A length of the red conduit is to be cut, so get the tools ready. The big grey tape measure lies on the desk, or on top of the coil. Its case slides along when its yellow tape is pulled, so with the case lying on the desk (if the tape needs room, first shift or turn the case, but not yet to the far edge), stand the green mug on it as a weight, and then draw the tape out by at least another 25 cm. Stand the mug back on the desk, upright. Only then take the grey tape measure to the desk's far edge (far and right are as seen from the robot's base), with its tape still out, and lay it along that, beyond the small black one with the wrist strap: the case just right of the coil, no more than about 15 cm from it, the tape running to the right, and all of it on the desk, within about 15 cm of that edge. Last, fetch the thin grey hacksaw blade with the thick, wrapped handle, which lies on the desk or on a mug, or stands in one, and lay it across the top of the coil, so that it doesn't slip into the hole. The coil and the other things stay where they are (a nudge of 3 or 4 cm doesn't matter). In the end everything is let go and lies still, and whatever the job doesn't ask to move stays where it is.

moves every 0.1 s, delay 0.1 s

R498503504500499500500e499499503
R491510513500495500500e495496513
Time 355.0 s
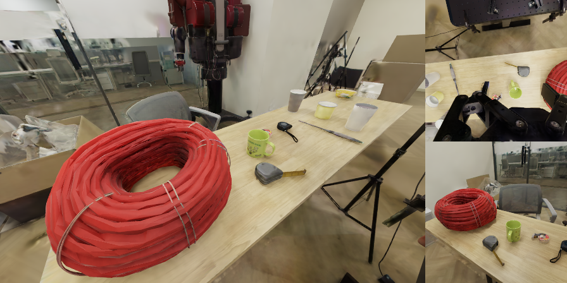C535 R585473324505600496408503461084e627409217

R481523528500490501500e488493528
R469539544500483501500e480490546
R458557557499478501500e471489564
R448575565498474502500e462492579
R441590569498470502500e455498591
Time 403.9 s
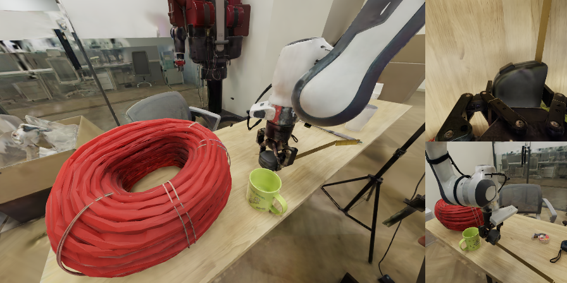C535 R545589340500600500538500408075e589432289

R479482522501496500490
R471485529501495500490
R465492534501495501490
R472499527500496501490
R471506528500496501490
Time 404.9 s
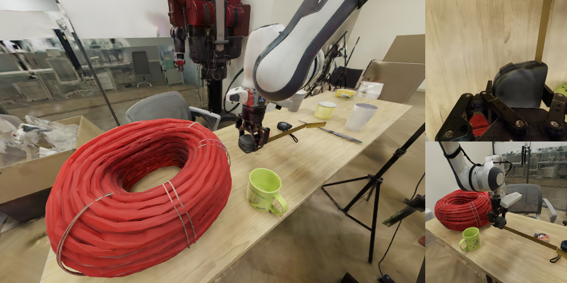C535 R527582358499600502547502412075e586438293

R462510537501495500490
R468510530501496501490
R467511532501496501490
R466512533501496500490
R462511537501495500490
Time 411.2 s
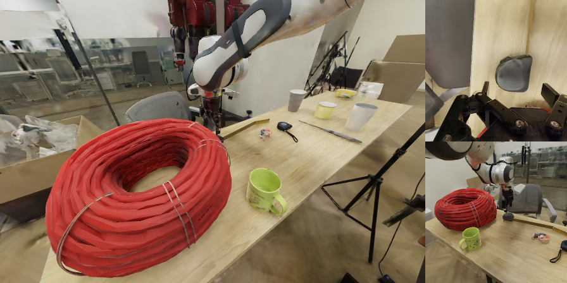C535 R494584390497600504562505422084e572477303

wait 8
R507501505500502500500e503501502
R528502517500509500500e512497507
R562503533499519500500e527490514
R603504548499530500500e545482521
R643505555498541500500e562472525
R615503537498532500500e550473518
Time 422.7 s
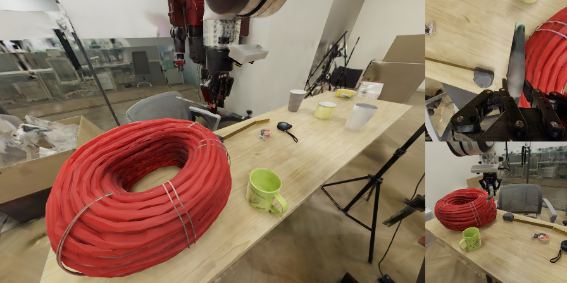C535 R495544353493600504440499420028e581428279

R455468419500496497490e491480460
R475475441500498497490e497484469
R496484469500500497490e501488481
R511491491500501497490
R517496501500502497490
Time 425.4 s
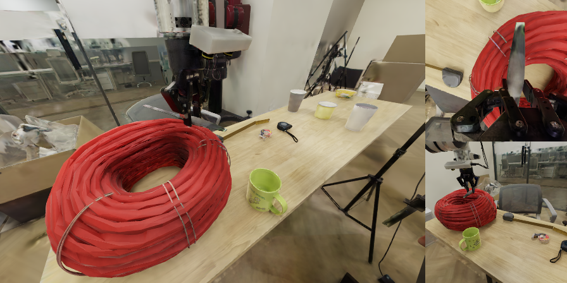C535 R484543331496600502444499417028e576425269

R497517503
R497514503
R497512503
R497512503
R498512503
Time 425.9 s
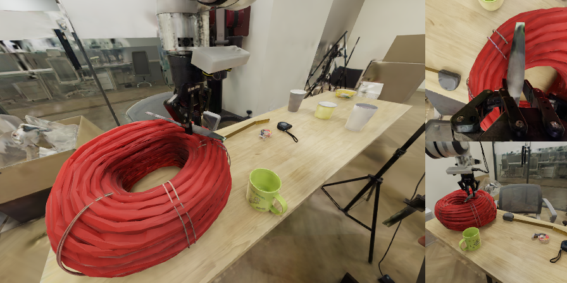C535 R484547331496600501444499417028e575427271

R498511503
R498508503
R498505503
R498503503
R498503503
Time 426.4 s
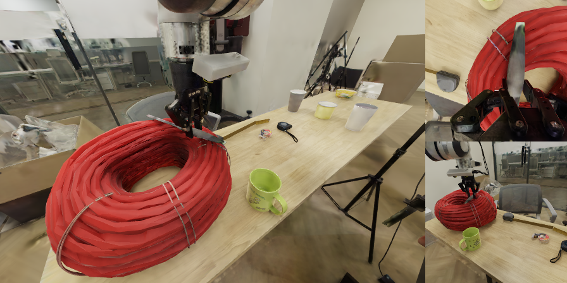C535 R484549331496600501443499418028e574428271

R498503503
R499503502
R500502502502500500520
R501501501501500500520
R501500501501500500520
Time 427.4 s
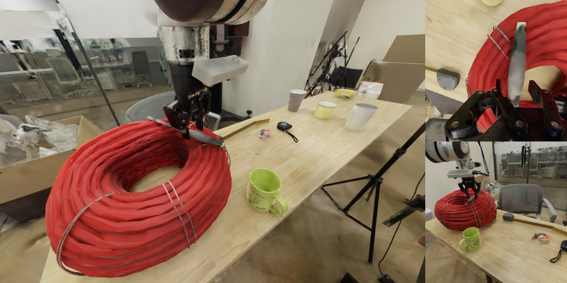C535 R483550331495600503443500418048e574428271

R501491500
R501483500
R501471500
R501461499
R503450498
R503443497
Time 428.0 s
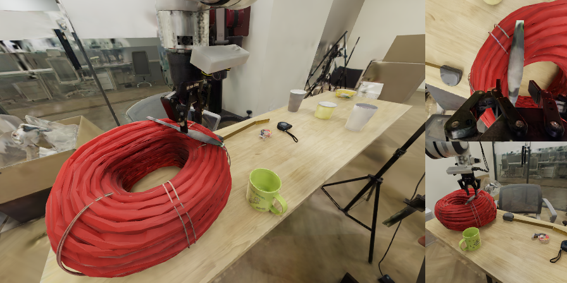C535 R483544332494600505443500418048e576426270

R502449496
R501457495
R501474494497499499500
R500487493497499499500
R499496493496499499500
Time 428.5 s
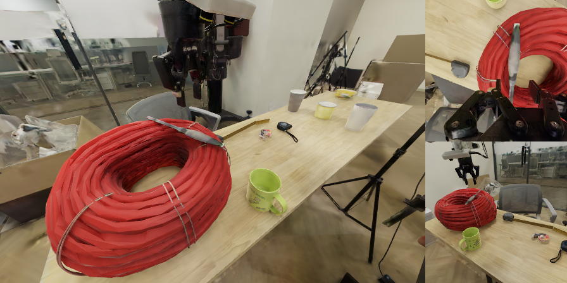C535 R484528333494600507443502418048e580421266

R498499493496499499500
R498499493496499499500
R497498494497499499500
R496498495497499500500
R496498498
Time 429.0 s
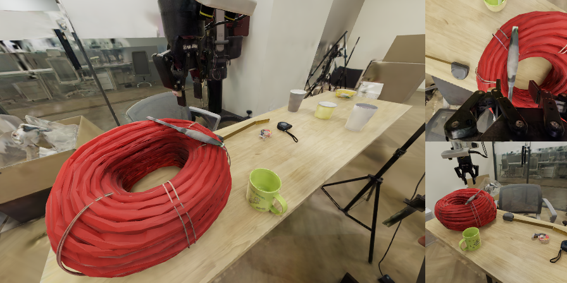C535 R484528331496600505443502418048e580421265

R498500500
R499501501
R500502502
R500502502
hold
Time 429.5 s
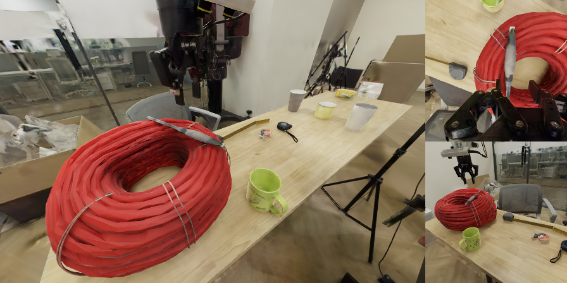C535 R484528331495600503443500418048e580421266

hold
hold
hold
hold
hold
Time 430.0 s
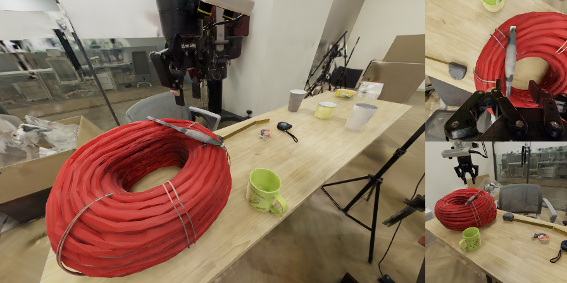C535 R483528331495600503444500417048e580421266

hold
hold
hold
hold
hold
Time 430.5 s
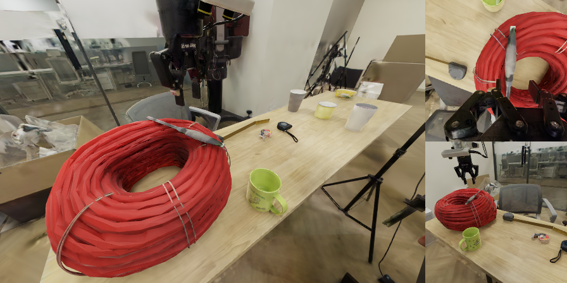C535 R483528331495600503444500417048e580421266

hold
hold
hold
hold
hold
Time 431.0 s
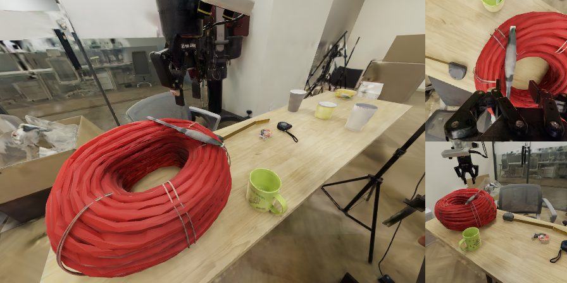C535 R483528331495600503444500417048e580421266

done
